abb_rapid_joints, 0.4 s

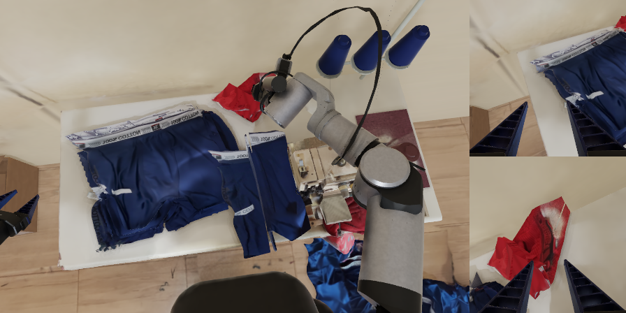R joints -82 -42 79 -56 -71 46 -24, 615 -190 93, 54 2 -84, -32 -92 -23, 46. L joints -51 122 -91 -105 31 -25 29, 368 476 223, 74 -27 -62, -34 -94 0, 58. Camera 189 -27 978, 26 -4 -96, -14 -99 0
T_ROB_R: MoveAbsJ [-81.6,-41.9,79.2,-56.4,-71.3,46.5,-24.2], vmax, fine, tool0;
T_ROB_R: g_MoveTo 45.5;
T_ROB_L: MoveAbsJ [-50.8,121.9,-90.8,-104.6,31.2,-25.4,28.9], vmax, fine, tool0;
T_ROB_L: g_MoveTo 57.7;

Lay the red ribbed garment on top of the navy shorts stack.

T_ROB_R: MoveAbsJ [-81.0,-40.8,79.1,-54.7,-71.5,45.7,-24.9], vmax, fine, tool0;
T_ROB_R: g_MoveTo 45.1;
